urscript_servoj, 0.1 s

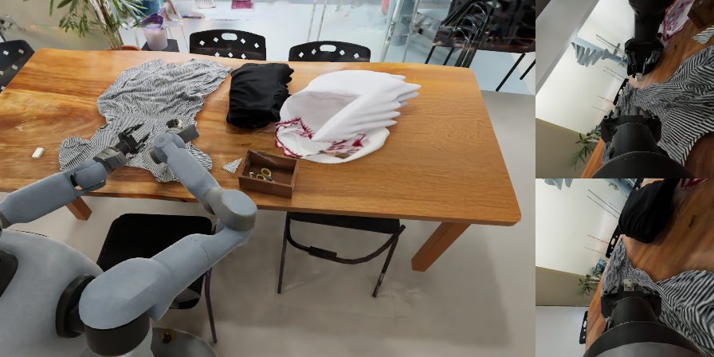R joints 3 68 -44 72 136 20 33, 769 9 127, 83 28 -48, -32 -47 -82, 25. L joints 23 -54 26 -87 4 27 -12, 726 131 125, 96 -18 -19, -25 -46 -85, 39. Camera -118 -487 1035, 60 10 -80, 17 -99 0
servoj([0.0482, 1.1900, -0.7668, 1.2646, 2.3710, 0.3429, 0.5763]) # right
rq_move(193) # right
servoj([0.3939, -0.9387, 0.4468, -1.5148, 0.0630, 0.4681, -0.2009]) # left
rq_move(157) # left

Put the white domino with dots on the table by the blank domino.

servoj([0.0263, 1.2569, -0.7611, 1.2177, 2.3578, 0.3854, 0.5191]) # right
rq_move(222) # right
servoj([0.3638, -0.9677, 0.4761, -1.4906, 0.0964, 0.4769, -0.1912]) # left
rq_move(155) # left
